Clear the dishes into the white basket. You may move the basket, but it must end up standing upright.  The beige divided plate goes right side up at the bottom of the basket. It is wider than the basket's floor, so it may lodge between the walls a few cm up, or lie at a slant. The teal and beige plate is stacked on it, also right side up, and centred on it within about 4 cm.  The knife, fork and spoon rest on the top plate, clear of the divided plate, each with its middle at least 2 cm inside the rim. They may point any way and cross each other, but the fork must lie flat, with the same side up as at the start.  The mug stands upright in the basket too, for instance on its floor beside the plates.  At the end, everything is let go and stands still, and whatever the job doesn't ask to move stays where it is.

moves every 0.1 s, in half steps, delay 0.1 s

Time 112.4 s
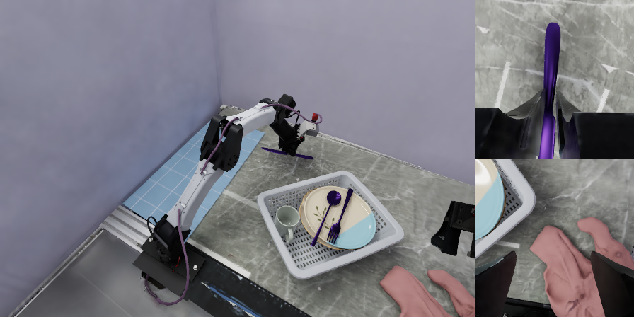C547 R617620296522576562595499468086 L558663406568572488478504402012

L503508501
L502510499
L501510497
L499510498
L499508498
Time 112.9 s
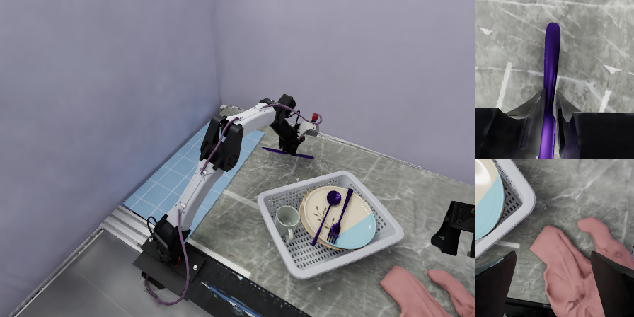C547 R617620296522576562595499468086 L558663407569572489478505403012

L499506498
L501504497
hold
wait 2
L509484483499492498490
L517470465499484498490
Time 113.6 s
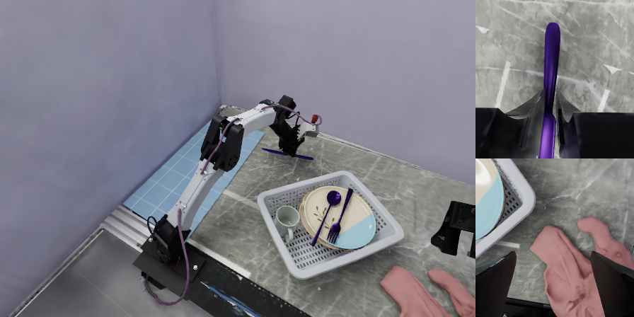C547 R617620296522576562595499468086 L558664407568572488478504402012

L529442442498470497490
L549386428507460492490
L554362458517466486490
L562342460520458482490
L555356459516450484490
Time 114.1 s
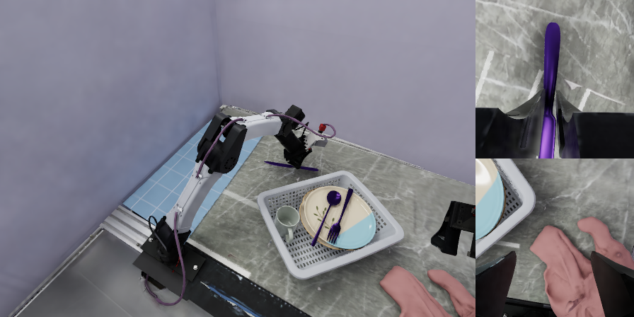C547 R617620296522576562595499468086 L564660391568573493491499400012

L544376440507438489490
L546376428506434490490
L551374427508438486490
L545378437510440485490
L529394458510442485490
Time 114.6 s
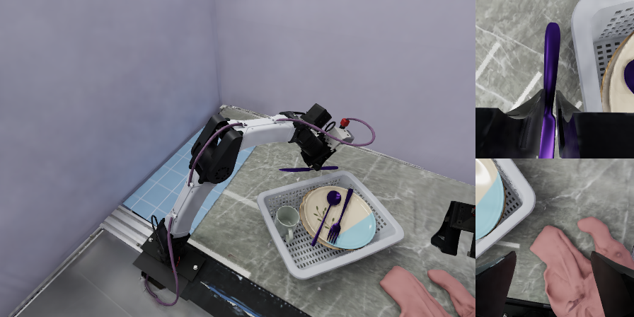C547 R617620296522576562595499468086 L572649376567573510515499401012

L520408463508440486490
L520412459508440486490
L517412461510446485490
L518410451512446484490
L517406449511444482490
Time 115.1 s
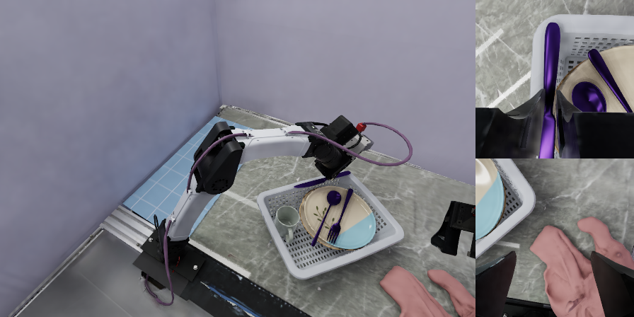C547 R617620296522576562595499468086 L578645361561574527541500409012

L514402460512446481490
L515412454511446480490
L512430452511444482490
L507448457511446487490
L508462454510448490490
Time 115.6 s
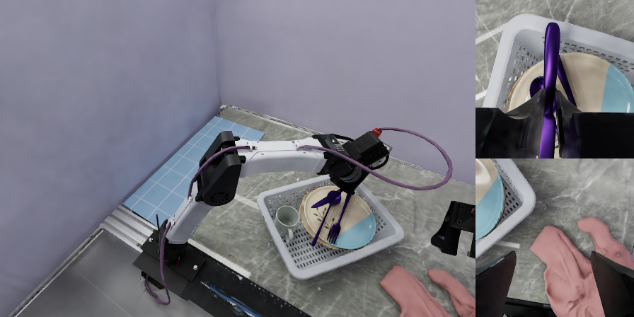C547 R617620296522576562595499468086 L583637346558570542560499420012

L506482462509452492490
L499494473510454497490
L495494482510458497490
L493482495511464496490
L491474500510468494490
